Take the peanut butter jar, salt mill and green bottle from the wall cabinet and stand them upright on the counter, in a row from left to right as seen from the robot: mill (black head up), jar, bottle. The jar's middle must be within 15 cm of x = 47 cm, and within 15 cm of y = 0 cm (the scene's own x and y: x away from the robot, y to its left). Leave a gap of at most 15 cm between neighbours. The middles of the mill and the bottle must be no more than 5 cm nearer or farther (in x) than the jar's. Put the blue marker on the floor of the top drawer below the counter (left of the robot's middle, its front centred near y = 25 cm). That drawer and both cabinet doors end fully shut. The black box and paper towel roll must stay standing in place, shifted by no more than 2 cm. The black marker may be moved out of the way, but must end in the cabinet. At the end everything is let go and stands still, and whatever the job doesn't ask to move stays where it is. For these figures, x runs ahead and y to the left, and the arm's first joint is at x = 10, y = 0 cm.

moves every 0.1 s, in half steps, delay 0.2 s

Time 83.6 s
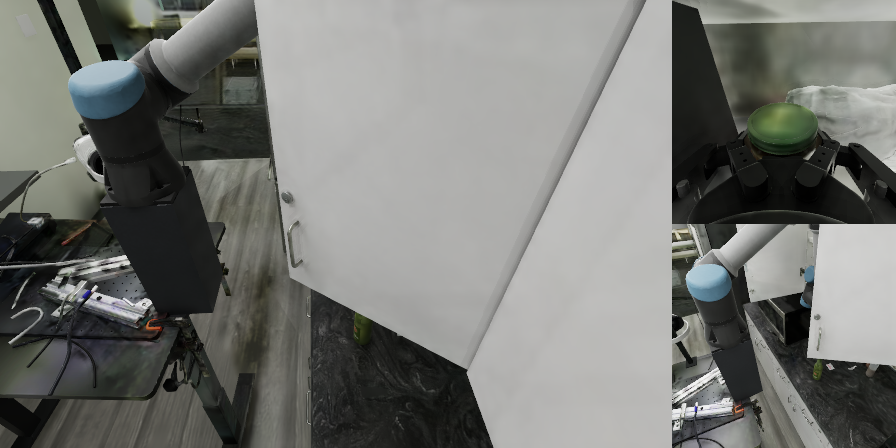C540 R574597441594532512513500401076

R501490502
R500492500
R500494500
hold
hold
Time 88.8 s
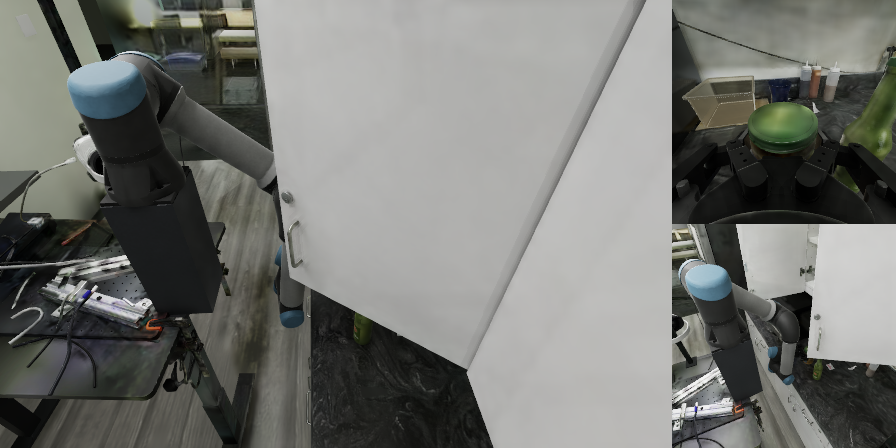C540 R524724444594531485484500401076

R497504499
hold
hold
hold
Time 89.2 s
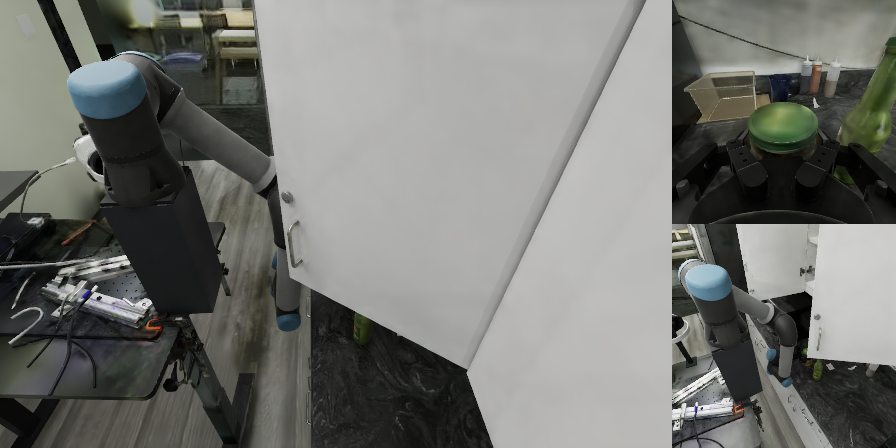C540 R521728444594531486485500401076

hold
R501510502
R501522502
R500530500
R500524500
R500516500
R500512500
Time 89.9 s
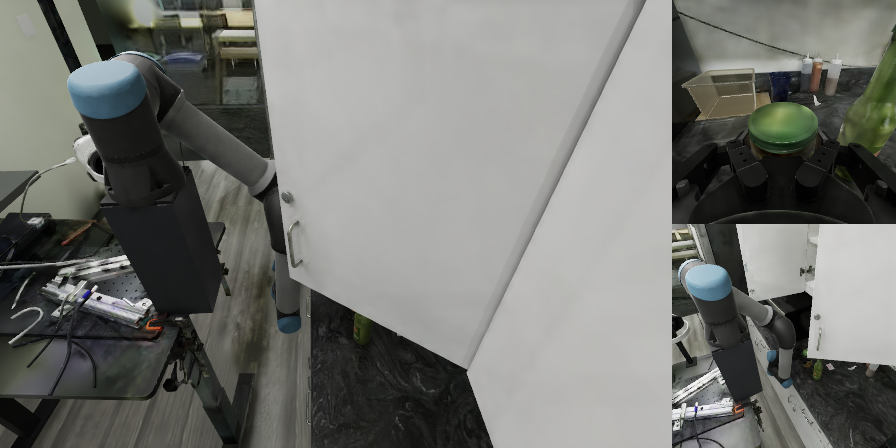C540 R521732444594531486485500401076

R497512499
R497508499
hold
R500500500498500501514
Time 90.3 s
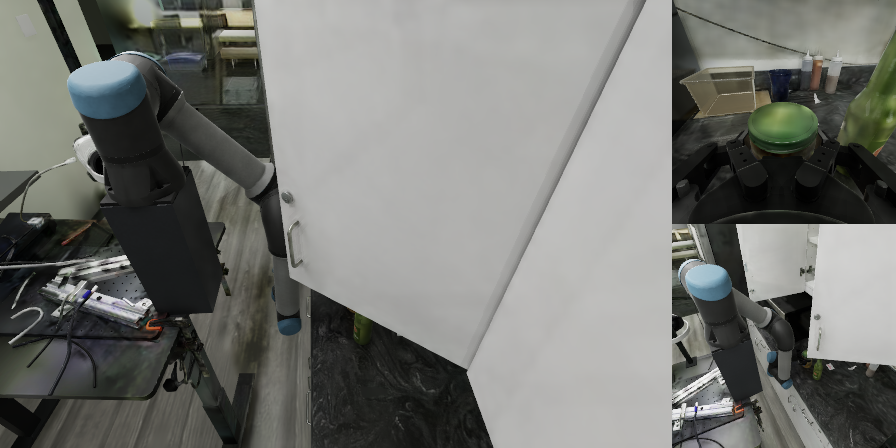C540 R521734444594531486485500401076

R500500500498500501509
R500500500498500501509
R503498501
R494490502
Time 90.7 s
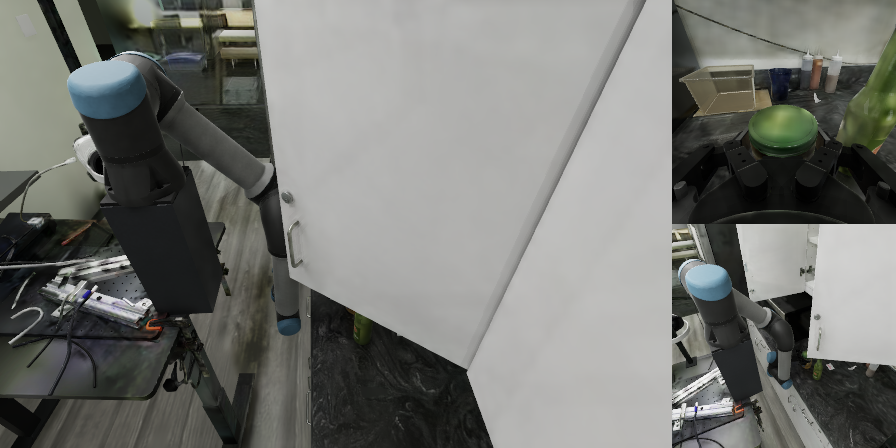C540 R521734444594531486485500401080

R486482504
R479476504
R483478503
R483478503
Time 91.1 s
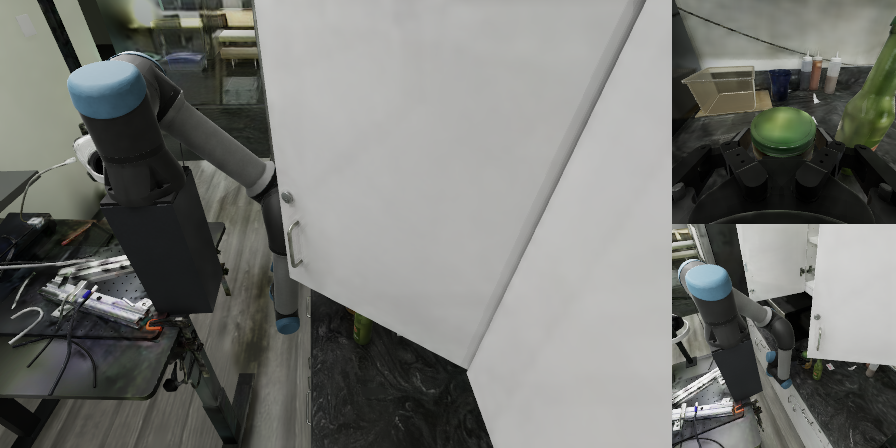C540 R519732444594531486485500401085

R483476503
R481472503
R482470502
R482472505
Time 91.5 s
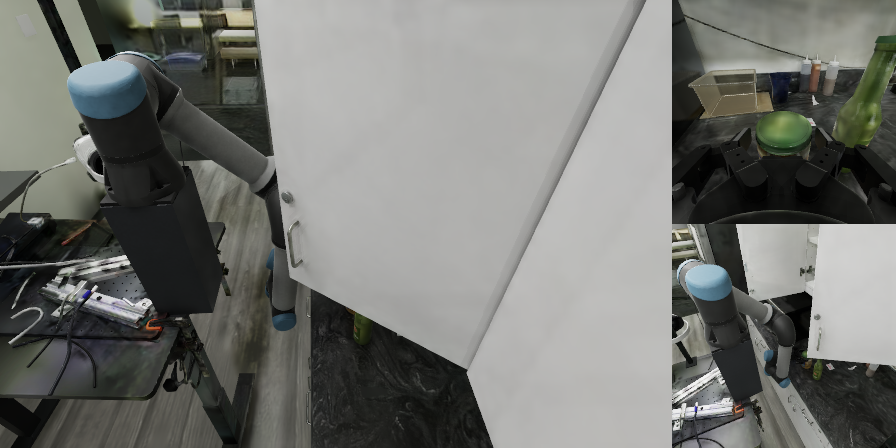C540 R516728444594531486485499401085

R482472505
R488480503
R496488500
hold
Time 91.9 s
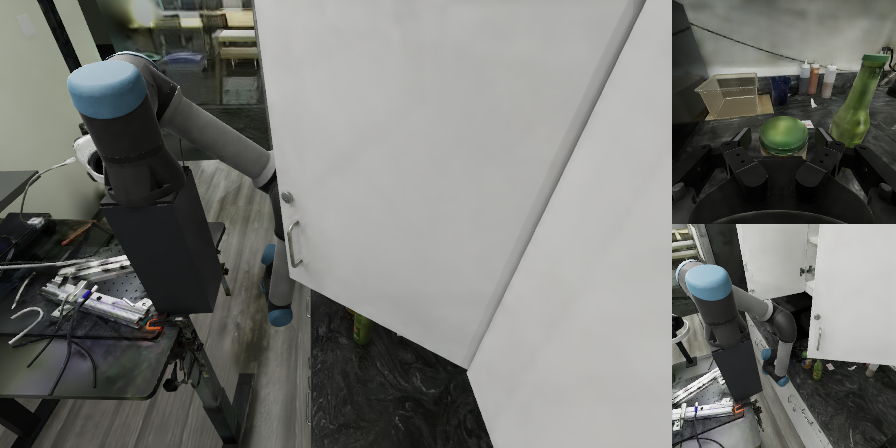C540 R512724445594531486485499401085

hold
hold
R508492502
R529470508502498499500
R559438515502494499500
